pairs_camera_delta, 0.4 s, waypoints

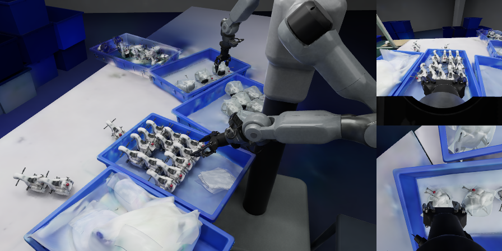R 214 -363 1890, -9 71 70, -80 37 -48, 77. L 29 89 1137, -73 28 63, 42 -55 72, 89. Camera 923, 1 -79 -62

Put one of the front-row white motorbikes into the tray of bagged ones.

R: position x=+1 y=-47 z=-36 rotation rx=-0.1 ry=-0.5 rz=+0.1 grip=+1
